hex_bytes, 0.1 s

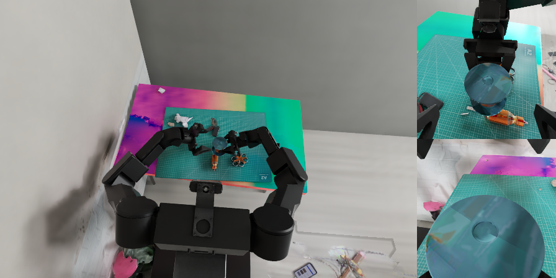R 85 1129 621, -92 37 -10, -10 2 99, 45. L 18 1051 613, 87 47 15, 17 -1 -98, 98. Camera 1228, 2 86 51, 100 -2 0

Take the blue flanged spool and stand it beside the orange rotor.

80C8008017FE7F47FDA92800800800800800800002
